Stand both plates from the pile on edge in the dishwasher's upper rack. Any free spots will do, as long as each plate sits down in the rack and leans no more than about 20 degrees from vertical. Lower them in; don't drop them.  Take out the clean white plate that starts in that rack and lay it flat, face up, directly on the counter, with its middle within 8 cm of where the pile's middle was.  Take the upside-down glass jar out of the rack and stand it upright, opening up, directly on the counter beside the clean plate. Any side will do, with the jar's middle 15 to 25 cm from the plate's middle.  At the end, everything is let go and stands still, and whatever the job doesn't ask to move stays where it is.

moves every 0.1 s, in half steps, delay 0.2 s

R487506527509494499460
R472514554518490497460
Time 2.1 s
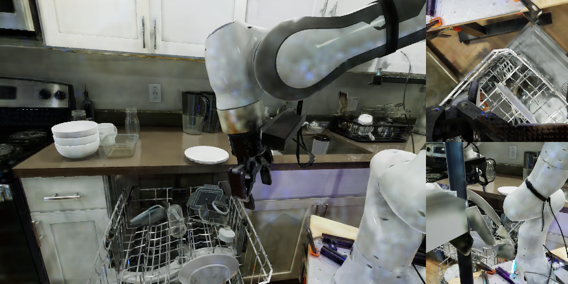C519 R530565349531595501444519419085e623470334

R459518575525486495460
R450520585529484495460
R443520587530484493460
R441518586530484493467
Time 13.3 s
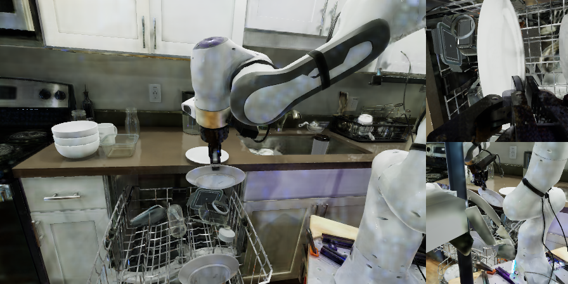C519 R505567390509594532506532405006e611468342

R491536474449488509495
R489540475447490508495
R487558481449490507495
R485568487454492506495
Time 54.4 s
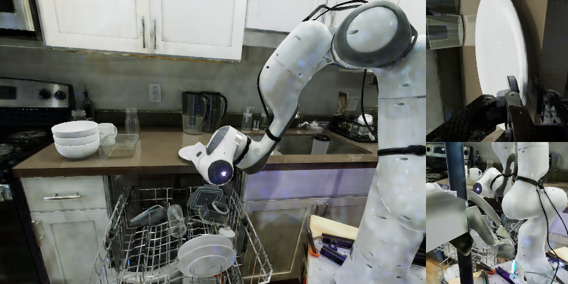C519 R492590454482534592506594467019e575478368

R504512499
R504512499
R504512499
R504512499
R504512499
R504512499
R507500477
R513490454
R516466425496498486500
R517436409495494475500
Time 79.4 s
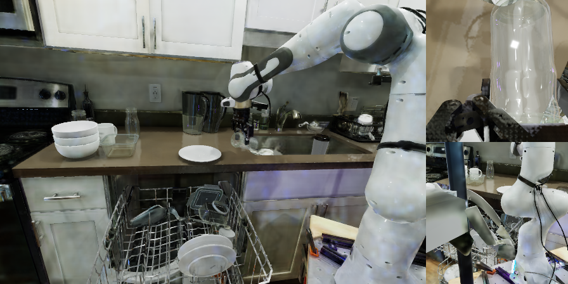C519 R537575478510599508548502413065e592474375

R477456520483504553490
R479458519483504553490
R481462519483504553490
R482462517481504553490
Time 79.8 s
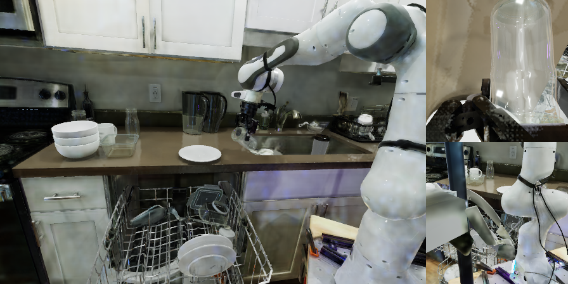C519 R536571478485599497543504410065e596473375

R484466518481504553490
R483470520481506553490
R484476524482506555490
R485482529482506555490
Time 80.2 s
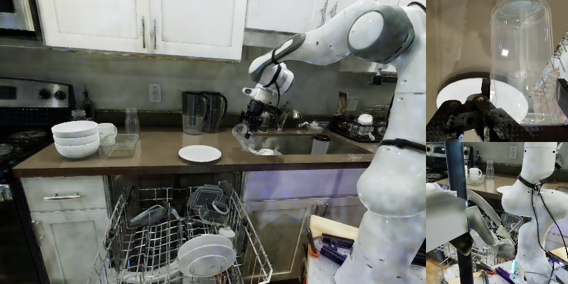C519 R536567478458590487536504407065e599474377

R486486529483506553490
R486488531483506553490
R486486531483506553490
R487484534485506554490
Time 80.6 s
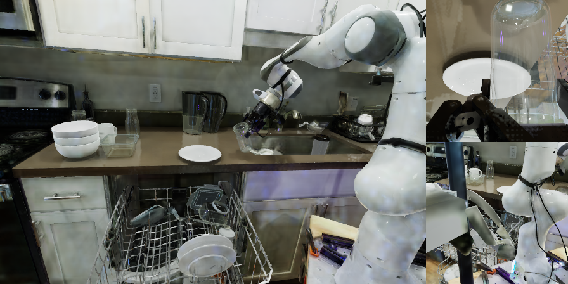C519 R535567478436574480531501405065e601475381

R489490534487506548490
R491498535491506541490
R489508534497502528490
R490510532502500520490
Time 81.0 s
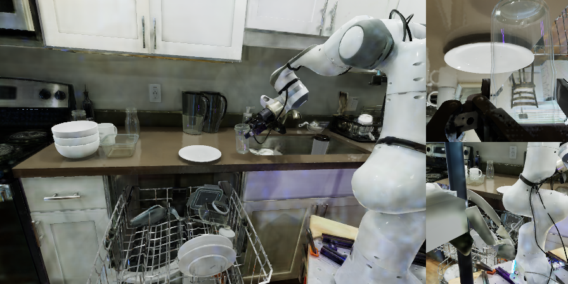C519 R535567478422558477527498404065e602477386

R488508530504500514490
R488498530505500510490
R490496530505500510490
R490498530507500511490
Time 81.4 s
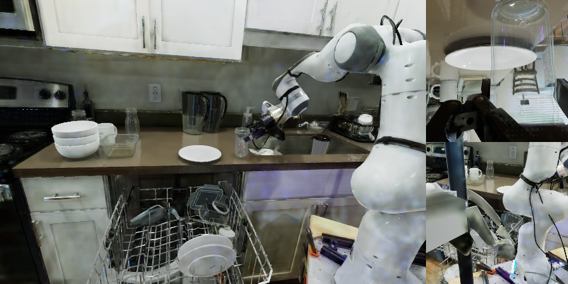C519 R535572479418552476526496404065e602479390

R490502530507500511490
R490506530506500508490
R493502529506500508490
R493500529506500508490
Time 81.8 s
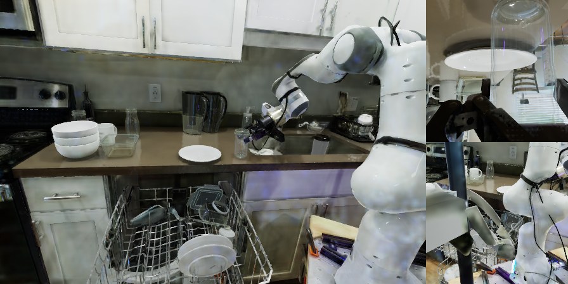C519 R534573479418552476526497404065e602480390

R493500529506500508490
R493500529506500506490
R493500529506500506490
R493500529506500506490
R495500528506500506490
R498500520
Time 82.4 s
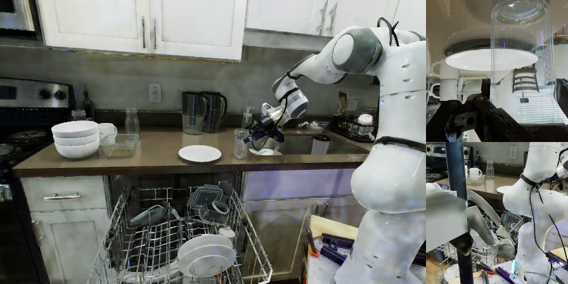C519 R534573479417551476527498404065e602480391

R498500512
hold
hold
R499500496
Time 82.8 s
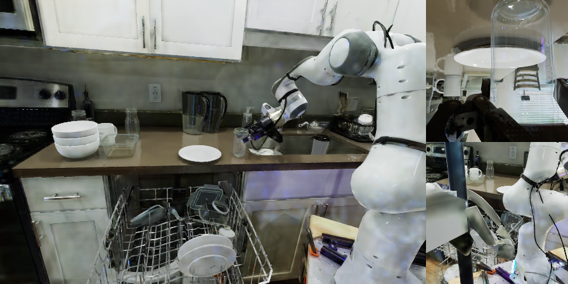C519 R534573483416549477526500404065e601482393

R499500496
R499500496
R499500496
R499500496
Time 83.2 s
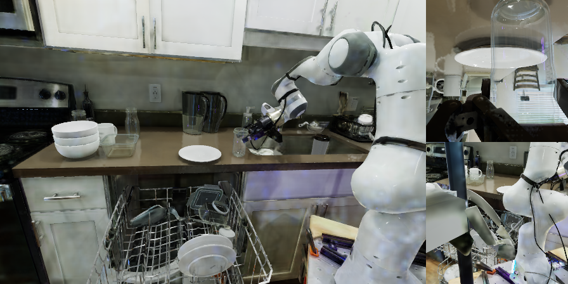C519 R533573483416549477527501404065e601482393

R501500496
R501500496
R501500496
R501500496
R501500496
R501500496
R501500496
R501500496
R501500496
R501500496
R501500496498500499520
R501500496498500499520
R503500497498500499520
R503500499498500499514
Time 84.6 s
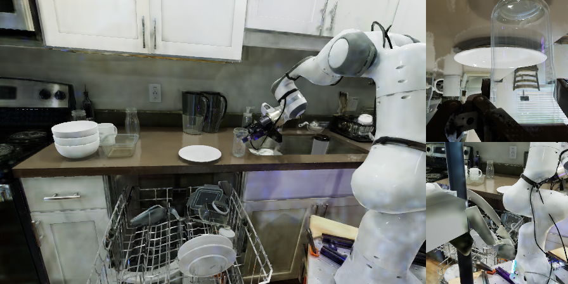C519 R533573483416549477527501404068e601482393

R502496501500500500506
R502496501
R502496501
hold
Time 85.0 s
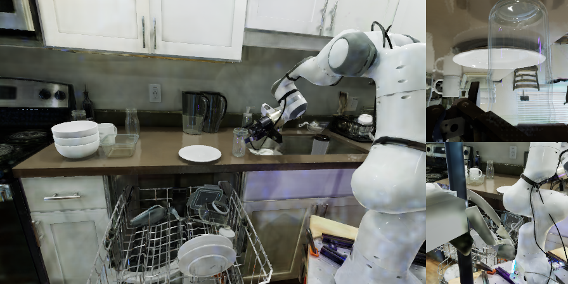C519 R533573482416549477527500404085e601482393

hold
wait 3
R527482507
R552464515
R575438522
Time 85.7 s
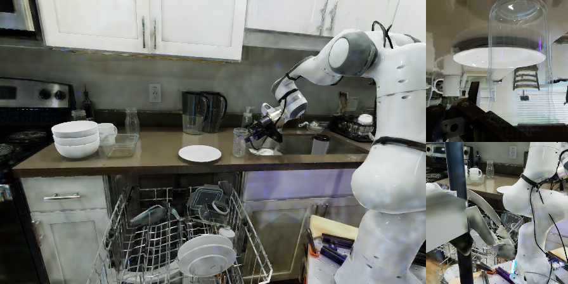C519 R534573482416549477527500404085e602481393

R586422527
R581396530
R571380527
R544410520
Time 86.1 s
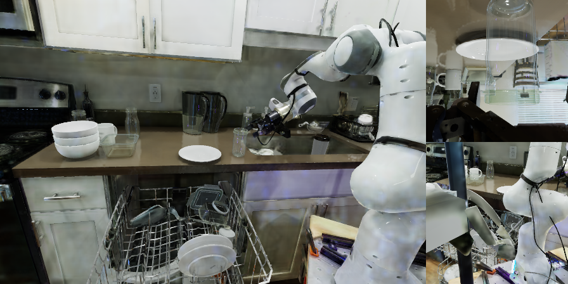C519 R544564484415548477526500403085e604480391

R520450515
R503486511
R497506510
R497510510
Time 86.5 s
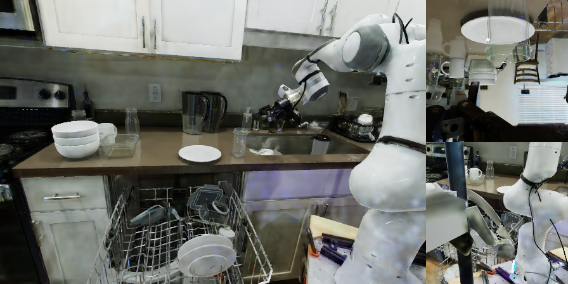C519 R552550486415549478526501403085e607478388

R494508511
R495504509
R498500506
R501498503
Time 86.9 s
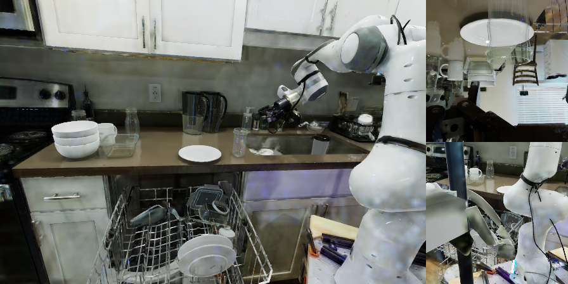C519 R551551487416549477527500404085e607479389

R502496501
R503496499
R503498499
hold
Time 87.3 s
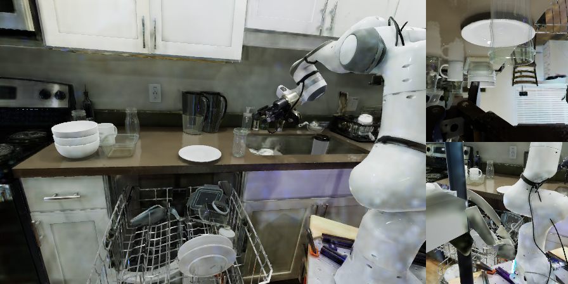C519 R551551487416550477527500404085e607479390

hold
hold
hold
hold
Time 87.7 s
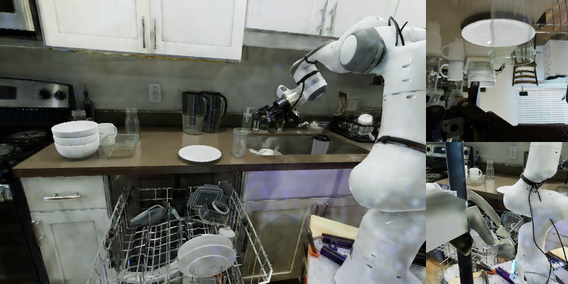C519 R551551488416549477527500404085e607479390

hold
hold
hold
hold
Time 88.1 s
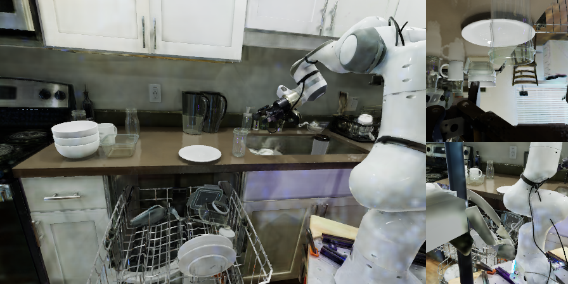C519 R551551488416549477527500404085e607479390

hold
hold
hold
hold
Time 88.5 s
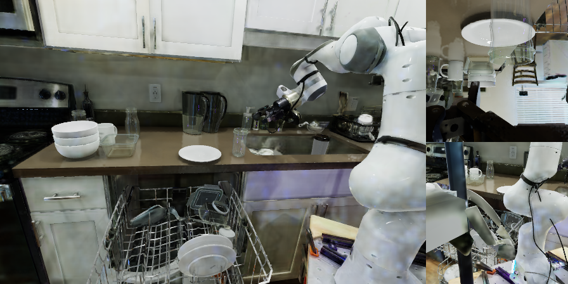C519 R551551488416549477527500404085e607479390

done
